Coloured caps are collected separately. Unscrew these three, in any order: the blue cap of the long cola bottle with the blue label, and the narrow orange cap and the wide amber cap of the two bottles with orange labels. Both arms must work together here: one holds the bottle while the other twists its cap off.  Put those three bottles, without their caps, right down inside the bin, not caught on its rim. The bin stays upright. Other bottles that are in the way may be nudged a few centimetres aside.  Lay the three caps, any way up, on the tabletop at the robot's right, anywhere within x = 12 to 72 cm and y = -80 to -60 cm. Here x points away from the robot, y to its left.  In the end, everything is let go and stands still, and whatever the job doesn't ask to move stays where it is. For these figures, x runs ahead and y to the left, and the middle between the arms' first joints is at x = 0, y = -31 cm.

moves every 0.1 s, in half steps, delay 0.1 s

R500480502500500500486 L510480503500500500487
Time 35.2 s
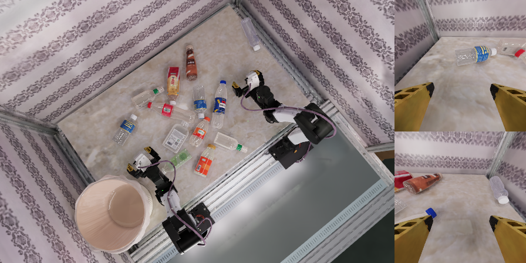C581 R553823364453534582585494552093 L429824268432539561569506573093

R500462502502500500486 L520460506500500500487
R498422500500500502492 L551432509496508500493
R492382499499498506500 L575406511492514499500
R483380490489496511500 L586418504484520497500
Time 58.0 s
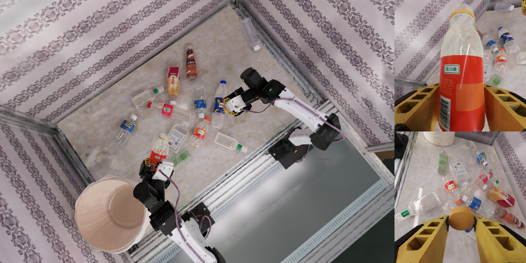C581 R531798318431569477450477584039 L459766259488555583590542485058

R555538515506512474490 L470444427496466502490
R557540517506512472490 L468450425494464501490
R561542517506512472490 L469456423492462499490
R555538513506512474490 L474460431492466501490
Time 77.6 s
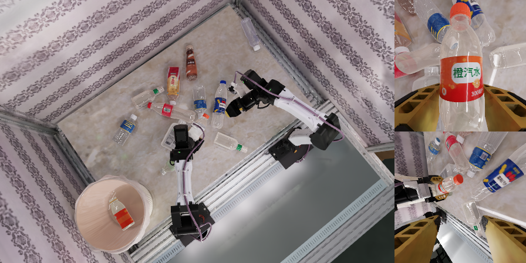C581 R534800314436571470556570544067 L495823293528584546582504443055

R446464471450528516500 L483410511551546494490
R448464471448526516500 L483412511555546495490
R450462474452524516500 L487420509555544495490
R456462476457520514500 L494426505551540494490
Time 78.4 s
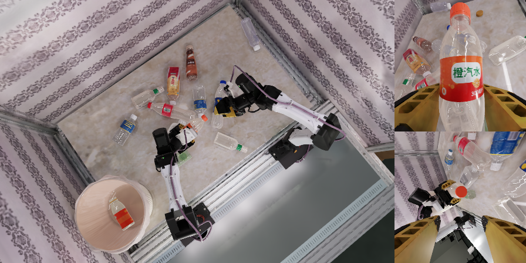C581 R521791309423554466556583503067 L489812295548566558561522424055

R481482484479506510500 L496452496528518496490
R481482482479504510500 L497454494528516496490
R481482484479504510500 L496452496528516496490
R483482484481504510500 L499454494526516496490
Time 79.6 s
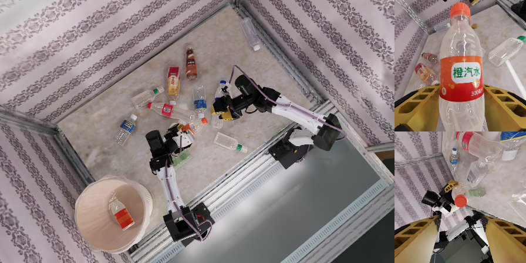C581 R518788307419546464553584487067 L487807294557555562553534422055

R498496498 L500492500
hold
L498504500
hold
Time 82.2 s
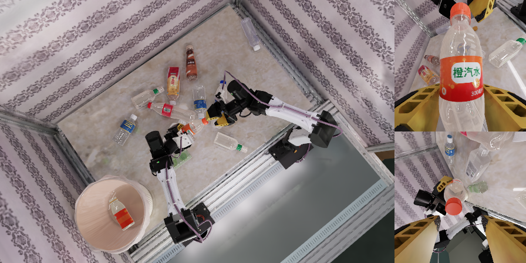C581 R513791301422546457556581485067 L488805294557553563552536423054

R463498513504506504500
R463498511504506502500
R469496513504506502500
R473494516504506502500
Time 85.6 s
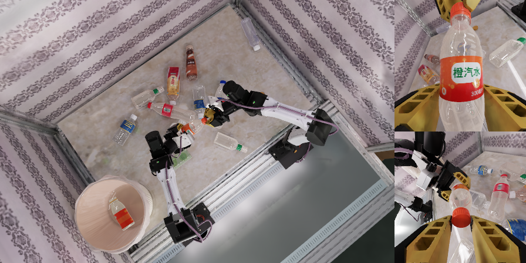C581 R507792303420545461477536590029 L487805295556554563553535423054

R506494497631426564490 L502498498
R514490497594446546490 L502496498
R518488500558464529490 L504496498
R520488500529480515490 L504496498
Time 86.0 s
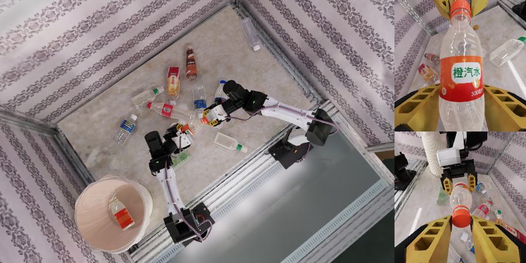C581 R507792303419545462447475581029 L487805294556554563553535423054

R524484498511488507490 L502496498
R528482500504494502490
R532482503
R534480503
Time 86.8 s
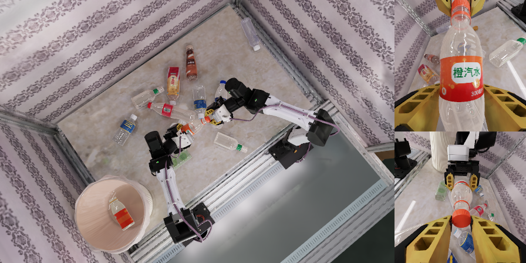C581 R509792305420546461443464574029 L487805294556553563553535423054

R519478494
R518478496
R514482495
R508490497
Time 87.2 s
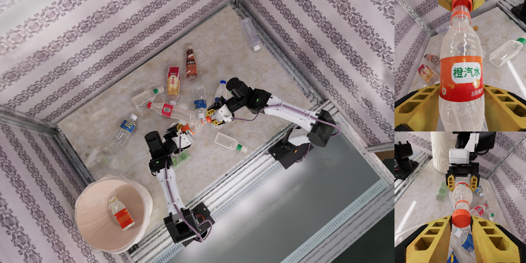C581 R511790304420545461443464574029 L487805294556553563553535423054

R504500496
R502504498
hold
hold
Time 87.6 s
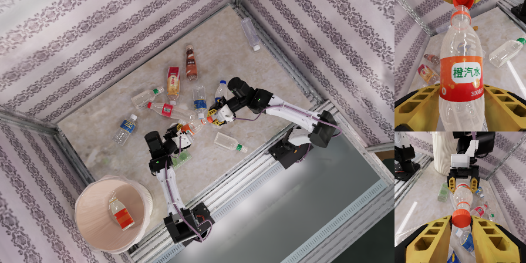C581 R512789304420545460443465574029 L487805294556553563553535423054

hold
R507506509500504496490 L487484491500496502490
R517512514503506492490 L473466482498490504490
R530518521503510488490 L463446469497484508490
R538520523505512486490 L447428461499478512490
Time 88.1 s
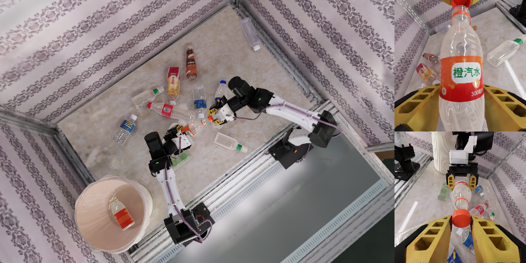C581 R513789305420546460443467575029 L486804292556554562554533423054

R542526526507512485490 L442424457497474514490
R530530521507510485490 L457452466495480510490
R532540521506512482490 L457460462491480509490
R536544523506512478490 L455462458489478509490
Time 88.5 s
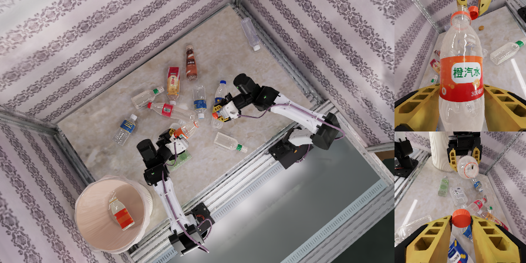C581 R518789308420549464445467577029 L480792287547556568560537429054

R546544528508516479490 L444448451489474511490
R538542519506512480490 L457454462495478512490
R539544517506512480490 L462456456493478511490
R543550518504512476490 L460460450491476509490
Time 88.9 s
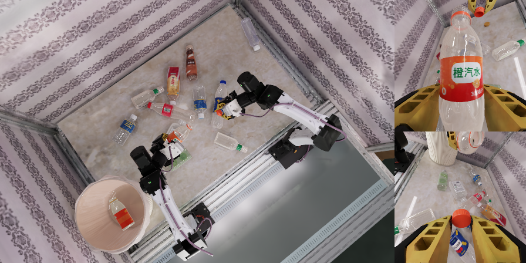C581 R522790312421553470448467579029 L474785281538559571565537434054

R548554524504514474490 L449450445491472511490
R541548518504512478490 L457458458495478512490
R543548516504510478490 L462460453493478511490
R545550516504512476490 L461462446491474511490
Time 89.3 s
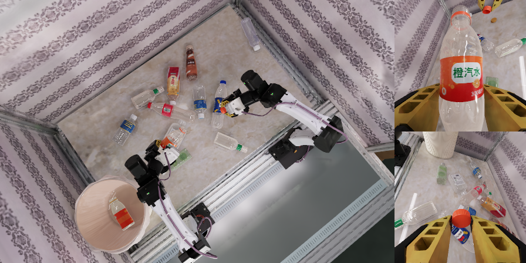C581 R527793315423559475450469581029 L468777275528561574570539441054

R552552523506514474490 L451452438491470513490
R543548516504510478490 L464462451495476512490
R545548514504510476490 L466462449495476512490
R547550514504510476490 L463466443491474511490
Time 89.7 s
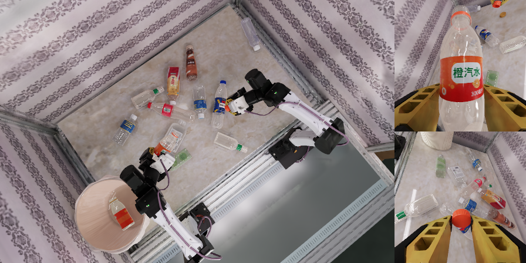C581 R532795318425564480452470583029 L463770267517563576575541449054

R555552519504514474490 L452456434491468513490
R545546514502510478490 L462466449493476513490
R547546514502510476490 L467468443493474513490
R551548514502510474490 L465470437491472511490
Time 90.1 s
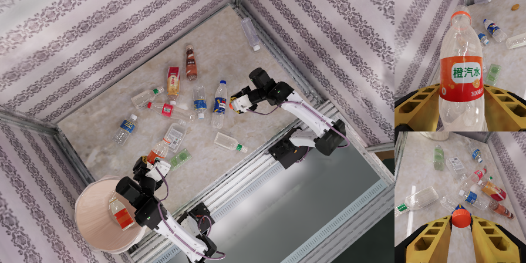C581 R537797321428568485455471584029 L457763259504565576579544458054

R557548517504512472490 L456462430491466513490
R563550518504514472490 L454460424490464517490
R565550518505514470490 L457464420488464517490
R563552516502514472490 L460472424487466515490
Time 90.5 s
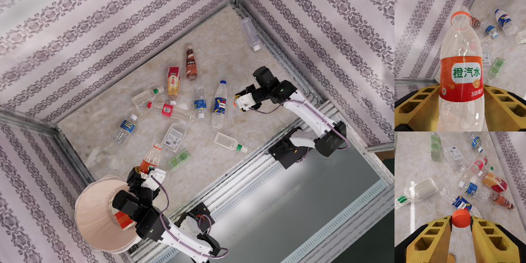C581 R543800324433573491458472586029 L451757250489566574582549469054

R563552516503512470490 L459478422487466513490
R567552516501512470490 L457482418485466513490
R563550514501512470490 L458486424485468513490
R565550514501512470490 L458488424483468513490
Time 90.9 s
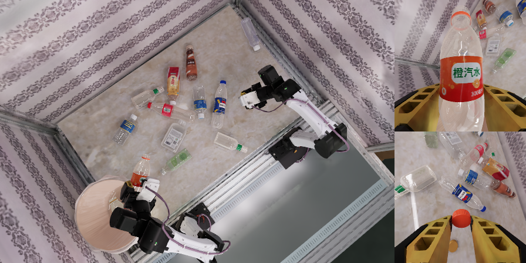C581 R550803328439579497461473588029 L445752238471567568583553482054

R567550510503512470490 L455494422481468510490
R565548510501512470490 L454498424481468508490
R568548508501512470490 L448506423479468506490
R567548510501510470490 L445512421478468504490
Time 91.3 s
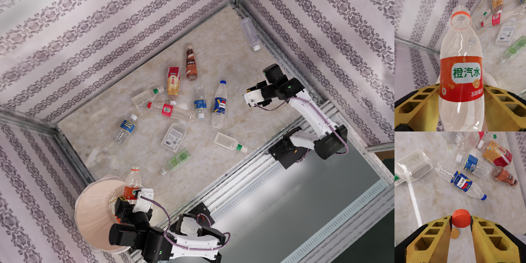C581 R557805332445583503465473590029 L440749227457569559582557493054

R568548508501510470490 L441514421478470504490
R568546508499510470490 L439518418476470504490
R566546506499510470490 L437522418474472502490
R568546506499510470490 L435524414474472502490
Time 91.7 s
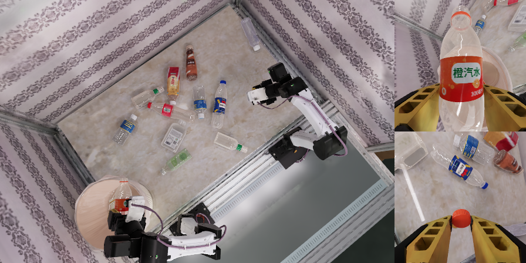C581 R565808336452587509468474591029 L433751216448572546581558500054

R554542499496508474490 L449518435480478500490
R554542499496508474490 L445528441478482498490
R558542501496508474490 L439538444476482496490
R566546504496510472490 L426552433472480494490
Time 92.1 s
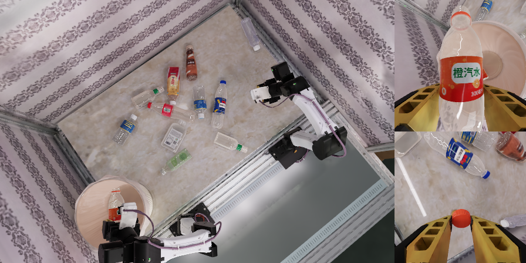C581 R570810338459590512471474592029 L427754208446577535582556503054

R554542497496508476490 L435546444478482496490
R554544497496506474490 L438558454477486492490
R558544497496508474490 L441568465477488490490
R566546504496510472490 L434584470473490486490
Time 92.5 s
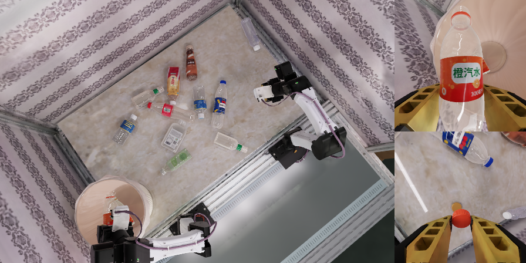C581 R576812340465593515473475593029 L421761202449582525585552503054

R554540499496508476490 L444566475479492490490
R552542501496506476490 L449568484479494490490
R554546501496508474490 L457572488479496490490
R564550506496510472490 L458592496477498484490
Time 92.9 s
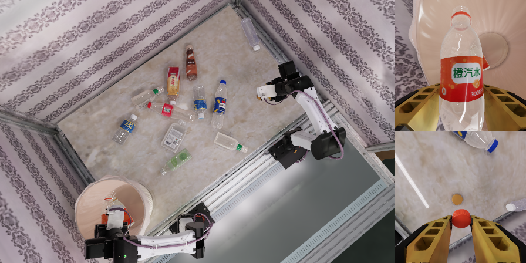C581 R582815342472595517476476594029 L416771200455588517589546500054

R552544503496508476490 L460574493481496488490
R550548506498506476490 L464576493481496488490
R549552508498506476490 L470578493481496490490
R557560513498508474490 L474596498481498486490
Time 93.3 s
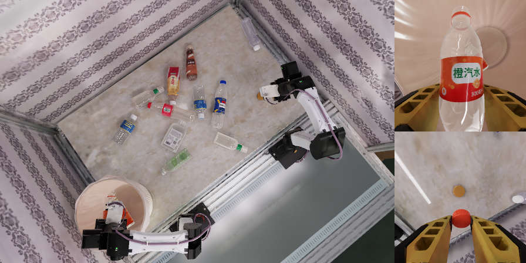C581 R588818343480596518479477595029 L414782202463592512592538494054

R547550510498506478490 L474576496485496489490
R543554510498506478490 L476578494485496489490
R541560510498506480490 L480582496483498490490
R545570510498506478490 L488600501481500484490
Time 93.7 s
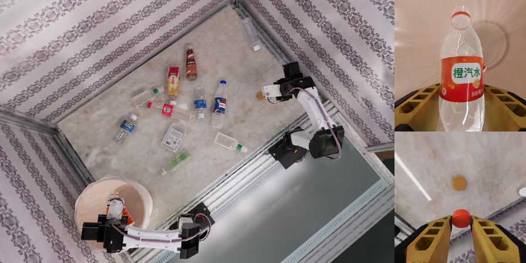C581 R593822344485597520481478596029 L413793203470595509595531490054

R540558507498506480490 L488580499485498489490
R532558507498504482490 L488580497485498489490
R528562506499502484490 L494584497485500489490
R528572502497502484490 L500596500485502487490
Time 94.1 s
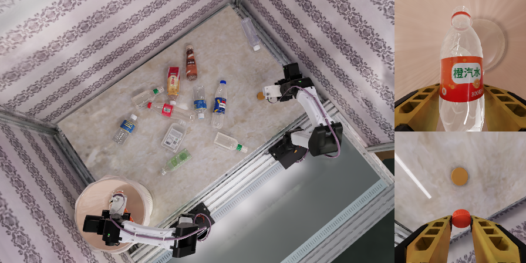C581 R596828346490597520482478596029 L414804205477597505596523485054

R526564500497502486490 L498582498487502487490
R522554504499502488490 L496568498487500491490
R518550502499502488490 L496558498487502493490
R518550498497500488490 L502562498487502491490
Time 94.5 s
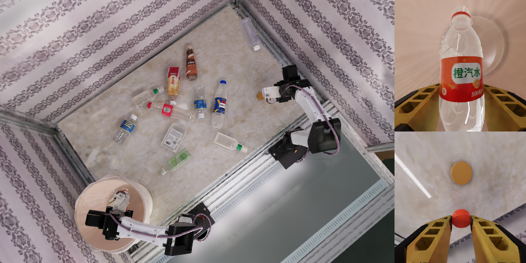C581 R597834346491597521483478596029 L415814206483599504597517482054

R517550493495500488490 L505560494489502491490
R517544493495500488490 L505552492489500493490
R517542491495500488490 L503546492489500493490
R517540489495500488490 L503542492489500493490
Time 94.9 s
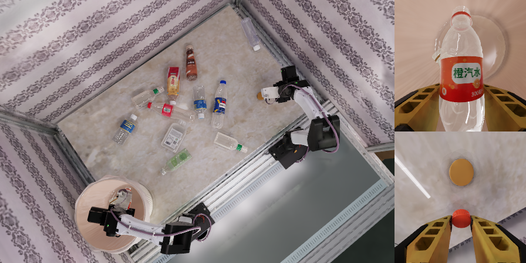C581 R597837347491597521483478596029 L416820207486599503597514480054

R517540487495500488490 L505542492489500493490
R517540487495500488490 L507544491489500493490
R517540487495500490490 L507542491489502491490
R517536487495500488490 L505538490489500493490
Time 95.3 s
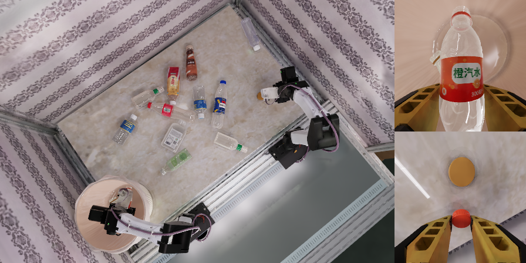C581 R597839347491597522483477596029 L416822208487599503597513479054

R517532487493500489490 L505532490489500493490
R517530487493502489490 L505528490488500495490
R517528485493502487490 L505526488488500495490
R515528487493502489490 L505526486488500495490
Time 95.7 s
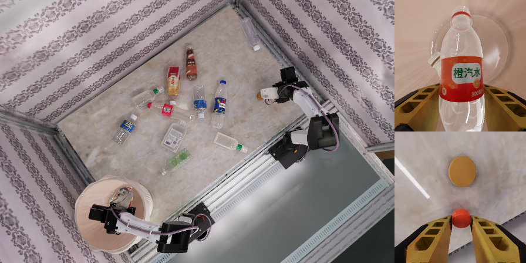C581 R597840347492597521482477596029 L416824208487599502597513478054

R513524487495500490490 L507526487489500493490
R511514493497500494490 L505520488491498493490
R506506497 L503512494494500497490
L500504496
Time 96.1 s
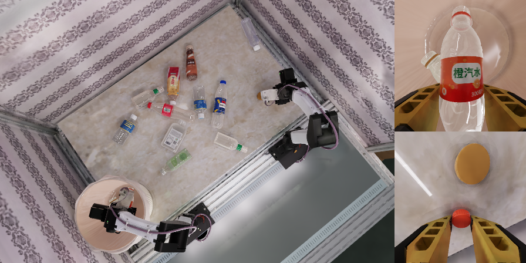C581 R599843346496598519482481596029 L416826207490599499597510478054

hold
hold
hold
hold
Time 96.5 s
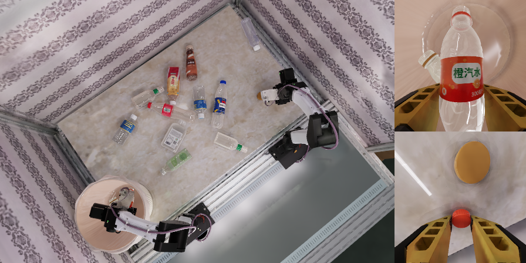C581 R599843346496598519482480596029 L417827206490599497597509478054

R498500498500500500518 L500498500502498500525
R498500498500500500518 L500498502502498500525
R500500500500500500517 L500498502502500500522
hold
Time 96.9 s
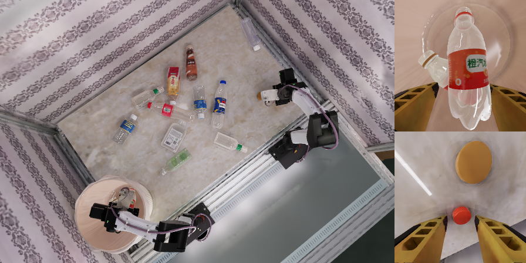C581 R600843346496598519482481596045 L417827206490599497597509478078

hold
hold
hold
R500486502500500500523 L498474504504498502500
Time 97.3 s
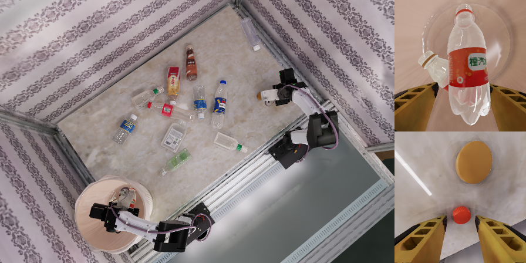C581 R600843346496598519482481596046 L417827206490599497597509478078

R500474502500500500523 L494450505507498507500
R500450504500500500512 L491404511513496511500
R499426506 L488362517519496518500
R498418502 L496354518520496520500
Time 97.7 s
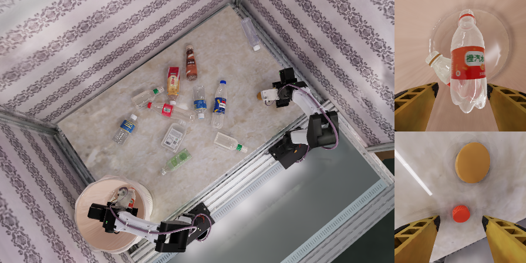C581 R599841346496598519482481596069 L415821208487599500597513478078

R497424492500502502500 L509368513519494516500
R498436480494504501500 L521392508517494508500
R500454480494504501500 L520426504512494501500
R494454479494506503500 L520424506514494503500
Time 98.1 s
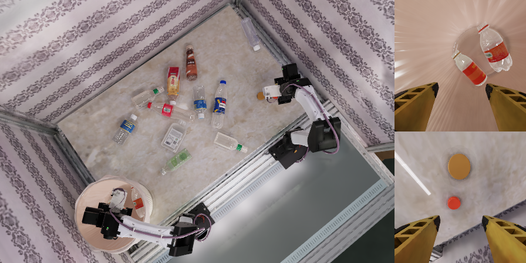C581 R599832348496598521482479596069 L412802210476597508595525479078

R486450477494510505500 L521414510515494507500
R480442478493512509500 L519396514517494514500
R479448482493510509500 L517412510515494511500
R478456478491512511500 L523414512515494511500
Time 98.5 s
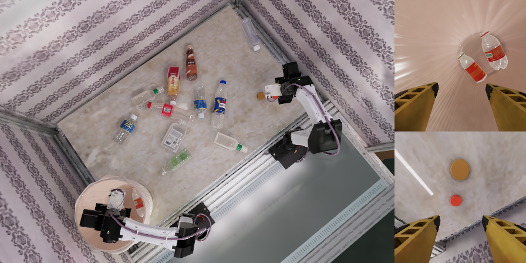C581 R598827346496598518485481597069 L413791212471595513593531482078

R474460472489514513500 L527414516517494510500
R467460469489514515500 L526402522519494514500
R470464475491512515500 L524416520517496512500
R470464475491512515500 L532418525517496512500
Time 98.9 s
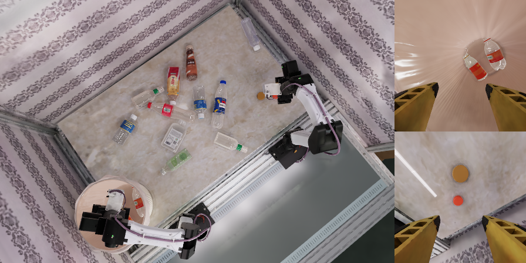C581 R596824344495599515490484598069 L414779214465592518592537486078

R468464475491514515500 L537418533519498512500
R464464473490514517500 L541408540521498514500
R468468477493512515500 L533422531519498512500
R470470475491514515500 L541426536519498512500
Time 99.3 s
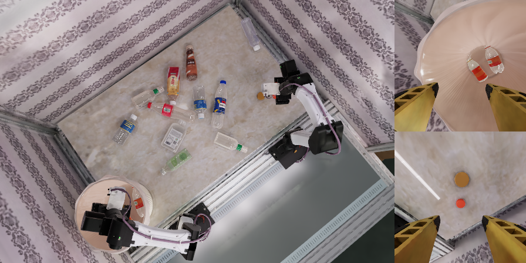C581 R594822343492599512495487599069 L417769218460589523590543489078

R468468475491514515500 L547428542521498510500
R464466475490514517500 L552420553523498510500
R468468477491512515500 L543430538521496510500
R468470477488512517500 L549442540520496506500
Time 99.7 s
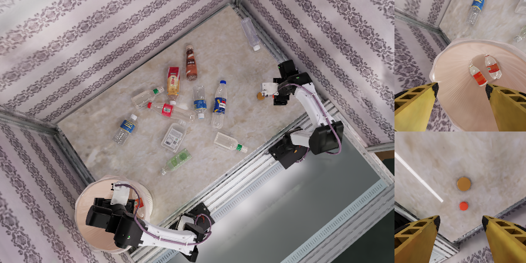C581 R591820341489599510501490600069 L422759225456585530587548491078

R468470475488514517500 L554452547520498502500
R464472473486514517500 L561450560522500502500
R468474475489512515500 L545456540518496504500
R468474475489512515500 L545470536516494499500
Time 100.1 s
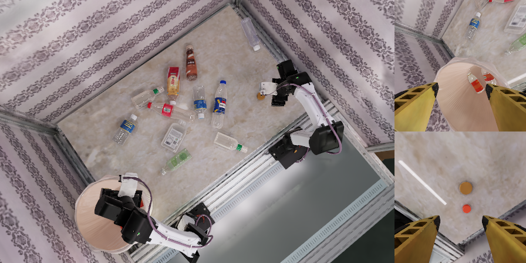C581 R588819339486599507507493600069 L430754234458582539587548492078

R466474475487514515500 L549480538514494497500
R464474475486514517500 L562484554514496495500
R468474477487512515500 L545486536512494497500
R468476477487512515500 L541500534509492493500
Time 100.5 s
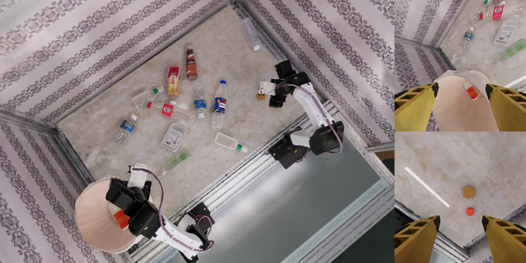C581 R585818338483598505512497599069 L439753243463581545588546491078

R466476475485514515500 L539512538507492491500
R462478473485514515500 L548520550507494489500
R468478477485512513500 L535510539507494493500
R468478477485512515500 L529508541510492495500
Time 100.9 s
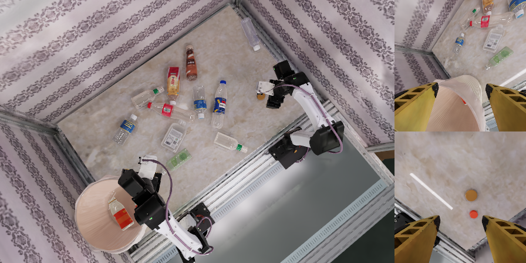C581 R582817336480598503517501599069 L448757250471585545592538488078

R468478477485514515500 L530510547510492497500
R464478473483514515500 L541520558511494493500
R468478475485512513500 L528508547512494497500
R468478477485512515500 L524508546512490497500
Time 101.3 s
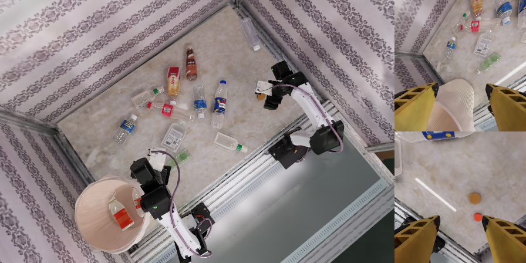C581 R579816334477597500522505598069 L456762257478587544594531486078

R468478477483514515500 L528512551512492497500
R464476475483514515500 L541522562510494495500
R468476477483512513500 L528514551510494497500
R466476475483512515500 L528514553512492497500
